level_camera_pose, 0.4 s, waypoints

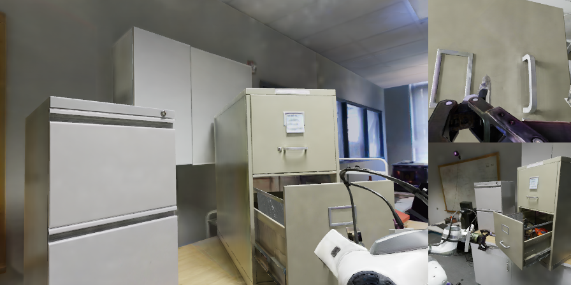R 352 274 644, 41 22 88, 4 97 -25, 82. Camera 526, 0 -4 100, 100 3 0
R588568411541522588504597475082

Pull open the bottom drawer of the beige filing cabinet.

R588569411541522589504597475082
